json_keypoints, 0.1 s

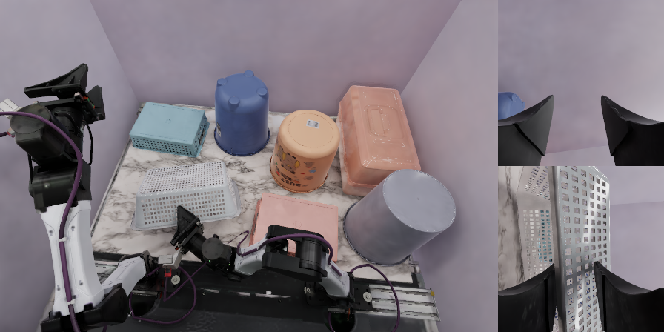R 169 208 158, 54 84 4, -1 -4 100, 40. L 307 367 542, 94 31 12, -11 -3 99, 61. Camera -137 -14 939, 54 3 -84, 8 -100 2
{"right": {"points": [104.2, 106.9, 154.0, 169.4, 208.9, 128.2, 168.8, 206.6, 188.5]}, "left": {"points": [193.7, 330.6, 527.4, 302.4, 366.2, 581.9, 311.7, 368.8, 501.1]}}

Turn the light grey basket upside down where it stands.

{"right": {"points": [92.6, 102.7, 115.7, 154.6, 200.0, 66.1, 162.8, 204.0, 139.8]}, "left": {"points": [193.7, 330.6, 527.4, 302.4, 366.2, 582.1, 311.7, 368.7, 500.9]}}
